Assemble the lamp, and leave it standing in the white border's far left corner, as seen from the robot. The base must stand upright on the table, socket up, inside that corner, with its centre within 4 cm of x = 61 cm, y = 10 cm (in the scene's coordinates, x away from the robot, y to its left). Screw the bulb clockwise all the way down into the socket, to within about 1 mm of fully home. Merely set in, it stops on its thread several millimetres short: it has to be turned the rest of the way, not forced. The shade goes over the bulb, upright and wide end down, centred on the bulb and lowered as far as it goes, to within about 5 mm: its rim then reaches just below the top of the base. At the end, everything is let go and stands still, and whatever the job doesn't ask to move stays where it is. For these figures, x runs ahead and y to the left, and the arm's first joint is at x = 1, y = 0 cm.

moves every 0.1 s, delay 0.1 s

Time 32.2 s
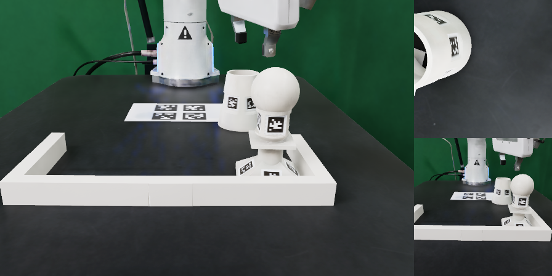C520 R517524412507599512543508410079e502396494

R495511543500465491500
R495509534500472493500
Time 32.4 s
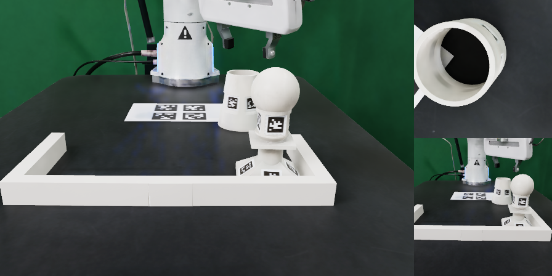C520 R516527423511598516569504427079e493394496

R497504516499485497500
R498501504
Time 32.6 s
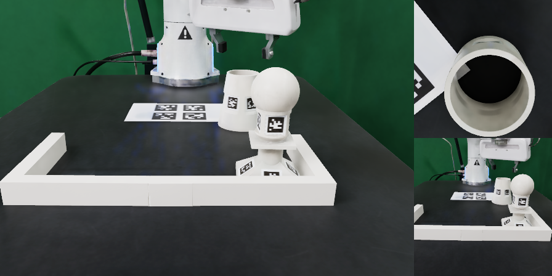C520 R515528429512598517580501441079e488393497

R499499497
hold
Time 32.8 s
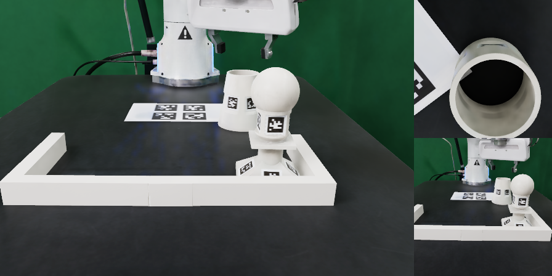C520 R515529430512598517581500442079e487393497

hold
R501512501
R501524502
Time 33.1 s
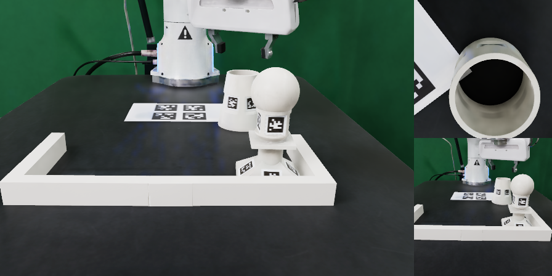C520 R515529430512598517581500441079e489393497

R502531502
R505529501
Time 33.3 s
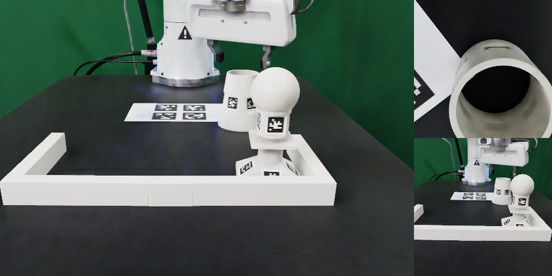C520 R515535431511598517581501442079e499395495

R503519500
R499512499
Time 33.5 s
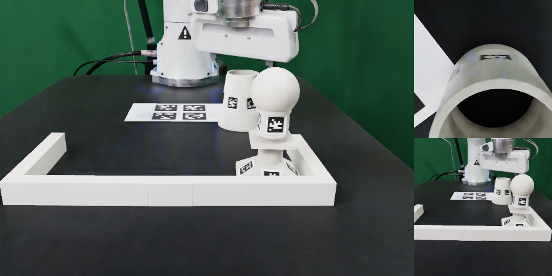C520 R516540431511598517581501442079e509398493

R500504499
R500502499
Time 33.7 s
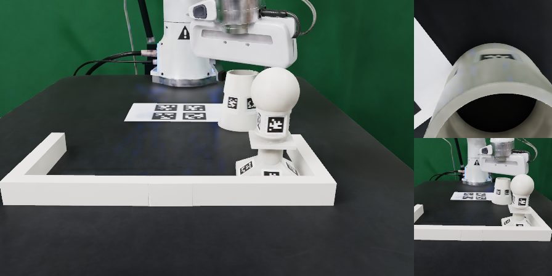C520 R516542431511598517581501442079e511399491

hold
hold
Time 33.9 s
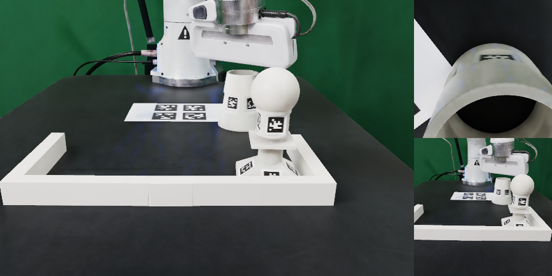C520 R516542431512598517581501442079e511399491

R500500499500500500460
R500500499500500500460
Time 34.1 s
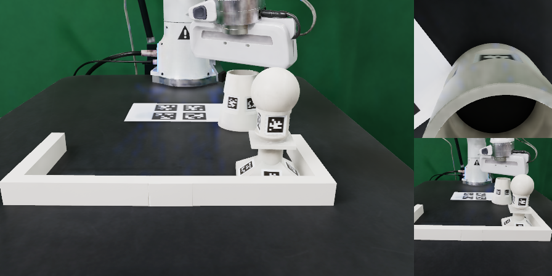C520 R516542431512598517581501442072e511399491

R500500500500500500460
R500500500500500500460
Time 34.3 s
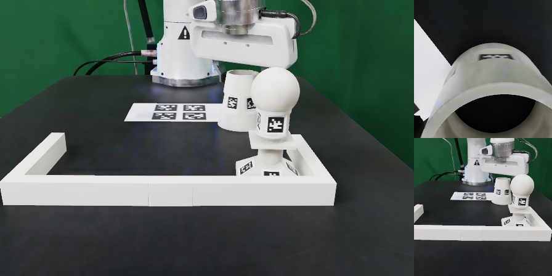C520 R516542431512598517581501442066e511399491

R500500500500500500460
R500487498
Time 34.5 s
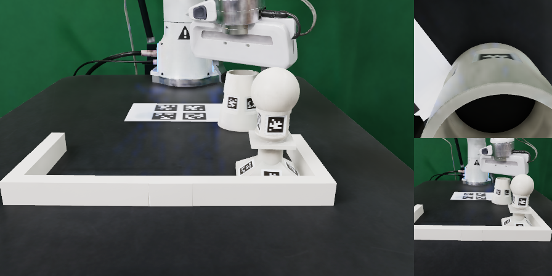C520 R516542431512598517581501442066e511399491

R500473496
R502455483
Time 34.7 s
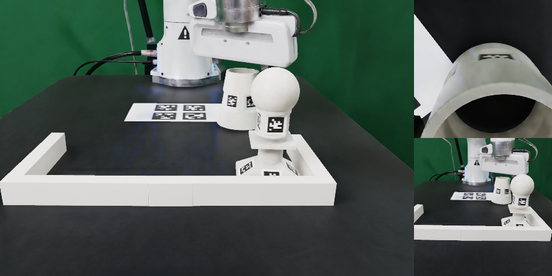C520 R516539430511598517581501442066e508398492

R501448472
R501451458
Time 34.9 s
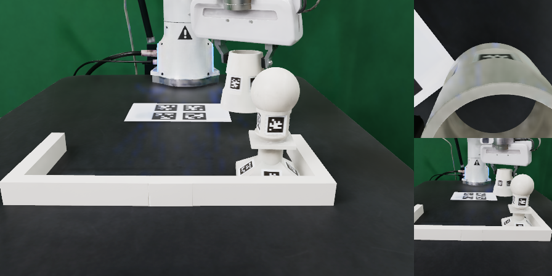C520 R516530426512598516581500442066e497394495

R504457454
R506463451
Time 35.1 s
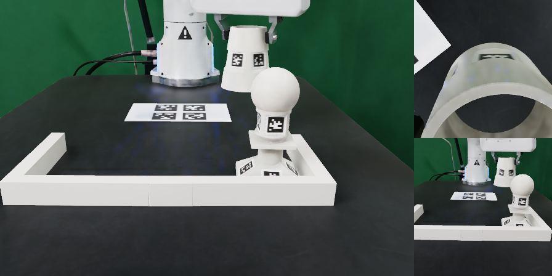C520 R516519416513598516581499441066e490393496

R506464450
R503463449
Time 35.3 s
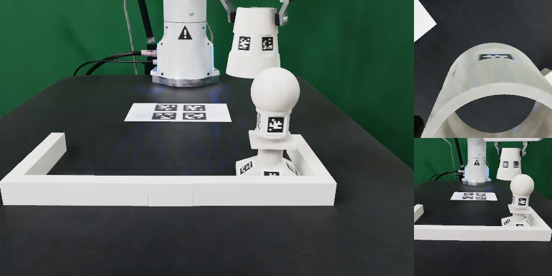C520 R518511406511598516581500441066e497394495

R502463449
R504464448e525516476
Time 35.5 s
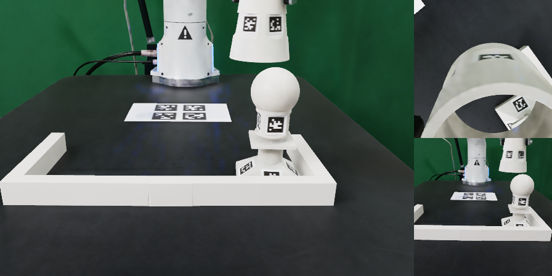C520 R518503395512598516581500441066e504397491

R504465447e522519471
R502487452
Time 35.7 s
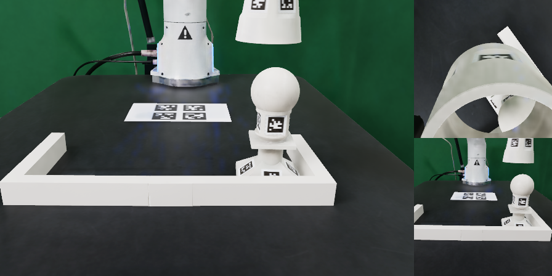C520 R519496383511598516581500442066e509401486

R503510458
R503525477
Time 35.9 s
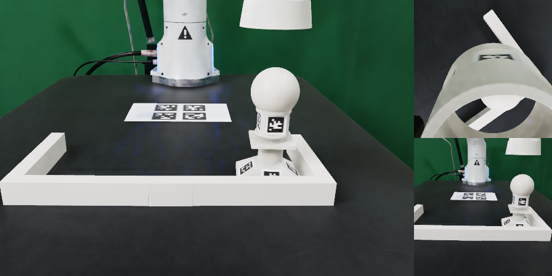C520 R519494374512598517581500442066e514406479

R501519493
R500503502
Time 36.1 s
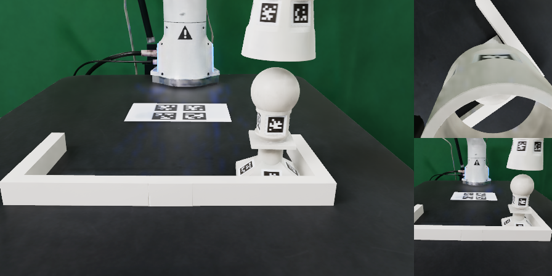C520 R520501370511598518581501442066e518411474

hold
hold
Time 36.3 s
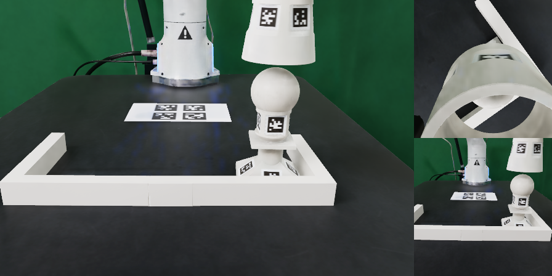C520 R520501370512598517581501442066e517411474

hold
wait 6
R500514501
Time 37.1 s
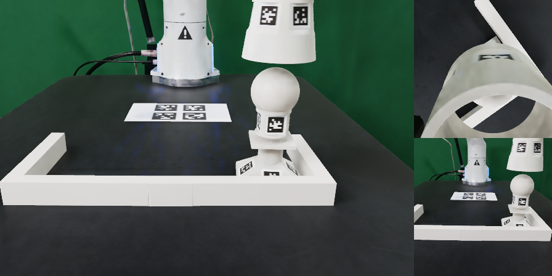C520 R520501370512598517581501442066e517411474

R500527502
R500540500
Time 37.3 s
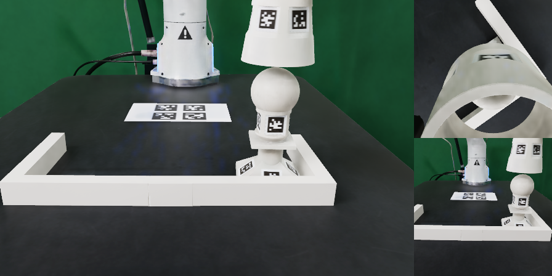C520 R520504371511598517581501441066e518411474

R501542498
R500536498
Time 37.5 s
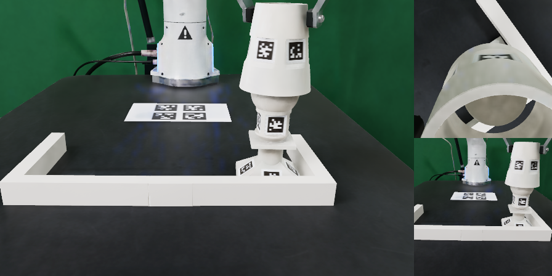C520 R520513371511598517581501441066e520414472

R500532498
R500524498
